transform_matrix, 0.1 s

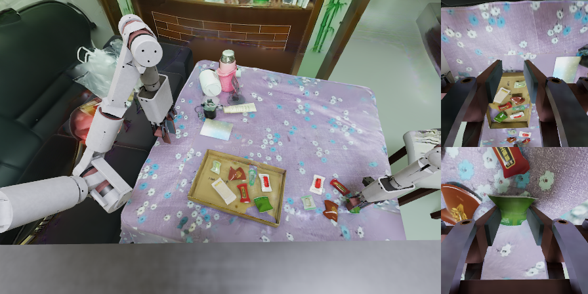R 329 -464 25, 0 1 -100, 15 -99 -1, 36. L 498 145 198, 1 -1 -100, 95 -30 1, 30. Base. Head 0 57. Camera 117 1 716, 54 -2 -84, -1 -100 1
right matrix: 0.989 0.147 -0.002 0.329 0.147 -0.989 0.006 -0.464 -0.001 -0.006 -1.000 0.025; gripper: 0.036
left matrix: 0.299 0.954 0.005 0.498 0.954 -0.298 -0.012 0.145 -0.010 0.009 -1.000 0.198; gripper: 0.030
base: 0.000 0.000 0.000
head: 0.000 1.000

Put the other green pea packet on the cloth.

right matrix: 0.989 0.148 -0.002 0.327 0.148 -0.989 0.004 -0.465 -0.001 -0.004 -1.000 0.023; gripper: 0.034
left matrix: 0.297 0.955 0.005 0.498 0.955 -0.297 -0.011 0.145 -0.009 0.008 -1.000 0.198
head: 0.000 0.999
